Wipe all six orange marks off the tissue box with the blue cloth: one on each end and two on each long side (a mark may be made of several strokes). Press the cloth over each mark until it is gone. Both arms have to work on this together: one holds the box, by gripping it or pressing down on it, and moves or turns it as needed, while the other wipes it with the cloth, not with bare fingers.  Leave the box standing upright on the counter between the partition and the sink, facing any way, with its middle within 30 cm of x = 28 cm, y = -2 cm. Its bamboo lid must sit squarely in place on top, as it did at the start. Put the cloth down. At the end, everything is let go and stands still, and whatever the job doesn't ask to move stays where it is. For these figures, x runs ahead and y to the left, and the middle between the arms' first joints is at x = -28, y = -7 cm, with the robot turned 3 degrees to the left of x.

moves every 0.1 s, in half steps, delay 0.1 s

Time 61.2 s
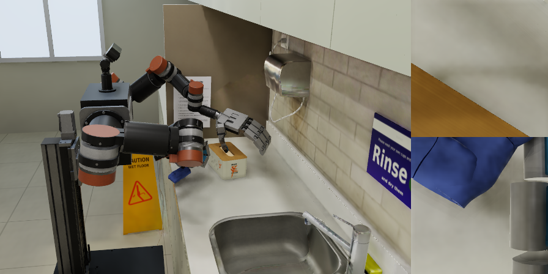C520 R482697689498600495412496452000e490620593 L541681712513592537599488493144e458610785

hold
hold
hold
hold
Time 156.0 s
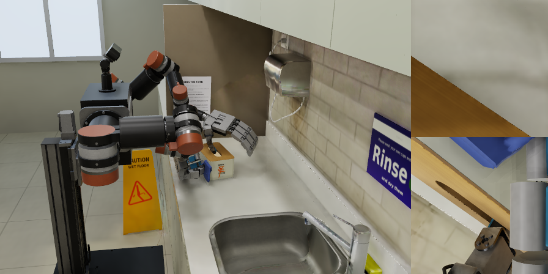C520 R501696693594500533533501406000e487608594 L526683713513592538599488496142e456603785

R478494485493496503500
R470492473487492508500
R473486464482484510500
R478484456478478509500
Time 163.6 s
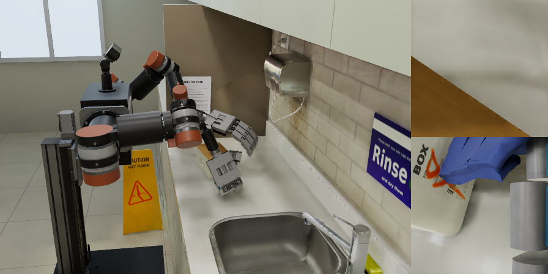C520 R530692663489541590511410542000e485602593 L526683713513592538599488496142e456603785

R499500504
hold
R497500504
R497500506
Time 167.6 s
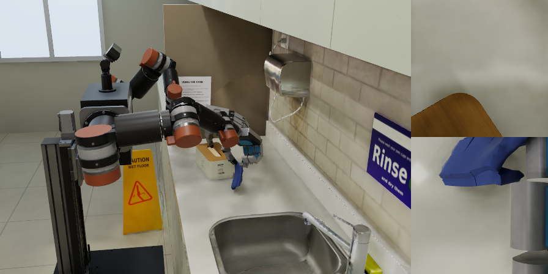C520 R538686669488583446410468469000e485603590 L522680730496592540592488537143e452598779

R497524534490460497500
R497524534496464497500
R496520528498472500500
R497518522498480500500
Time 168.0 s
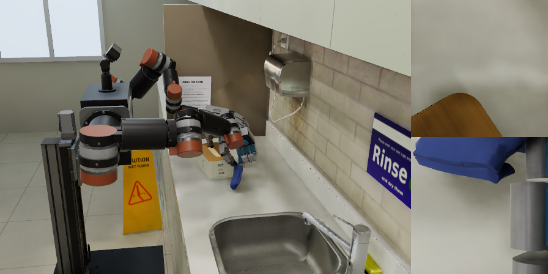C520 R538691676508579440422468447000e488613596 L522680730496592540592488537143e452598779

R498510512500490500500
R497502504
hold
hold
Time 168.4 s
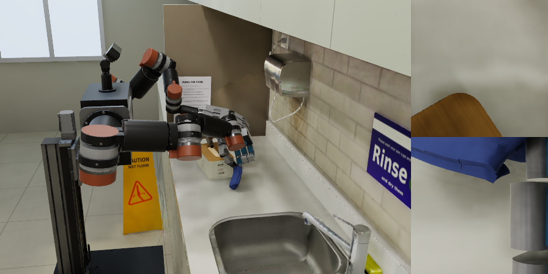C520 R538693678512579440426467442000e488617599 L522680730496592540592488537143e452598779

R498500500
R496500497
R496498497
R496498497
R496498497
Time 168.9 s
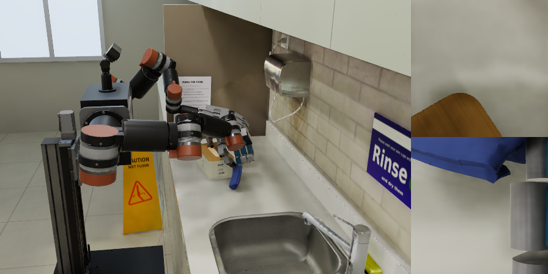C520 R537692678512579440426467442000e488616598 L522680730496592540592488537143e452598779

R496498497 L498500500
R496500499
R496500499
R496498497
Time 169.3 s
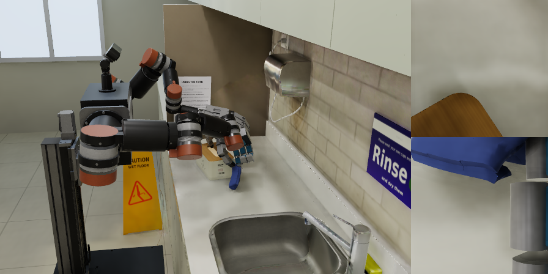C520 R536692677512579440426467442000e488615597 L522680730496592540592488537143e452598779

R496498497
hold
R496500497
R496498497
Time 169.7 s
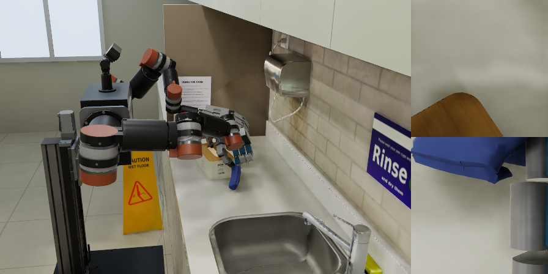C520 R535692677512579440426467442000e488614596 L522680730496592540592488537143e452598779

R496498497
R496500497
R496498497
R496498499
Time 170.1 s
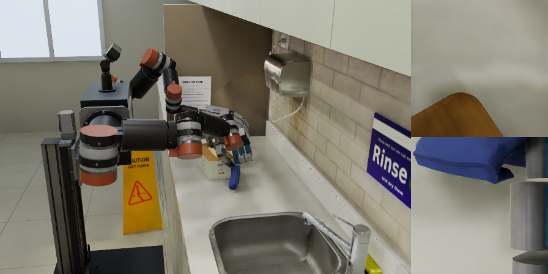C520 R535692676512579440426467442000e488614595 L522680730496592540592488537143e452597779

R496500499
R494500497
R494498497
R496498497
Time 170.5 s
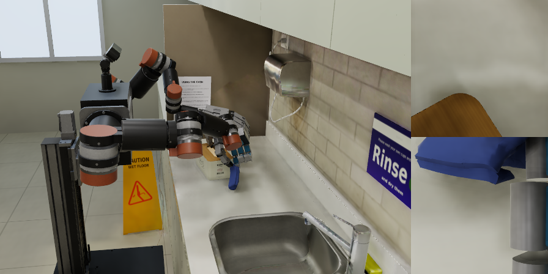C520 R534691676512579440426467442000e488613595 L522680730496592540592488537143e452597779

R496498497
R496498497
R496498497
R496500497
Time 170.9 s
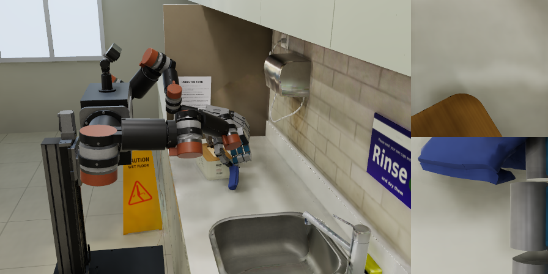C520 R533691676512579440426467442000e488612594 L522680730496592540592488537143e452598779

R496500497 L502502500
R496500497
R497500495 L504500501
R497498495498500500500 L504500501
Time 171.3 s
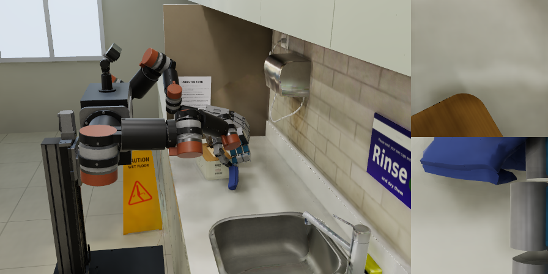C520 R532691675512579440426467442000e488611593 L522680730496592540592488537144e452598779

R497498495 L504500501
R497500495 L504500501
R497500495 L504500501
R496500497500498502500 L504500501
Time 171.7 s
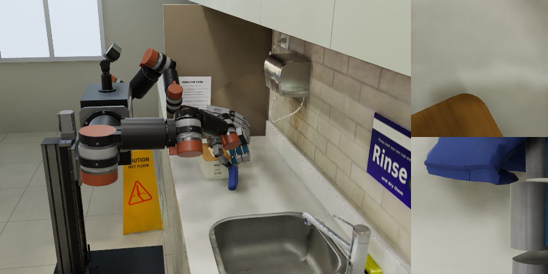C520 R531691674512579439426467442000e488611592 L523680730496592540592488537144e452598779

R496498497 L504500501
R499500496 L506500501
R499500496 L506500501
R497500495 L504500501
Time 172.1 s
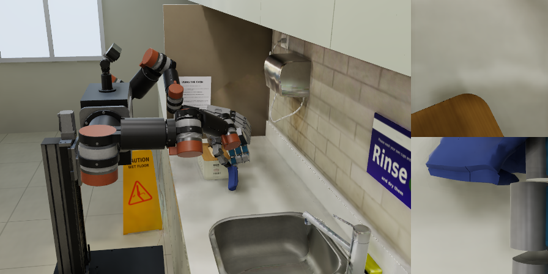C520 R531691673512579439426466441000e488610592 L524680730496592540592488537144e452598779

R497498495 L504500501
R497498495498500502500 L504500501
hold
R498500500 L504502501
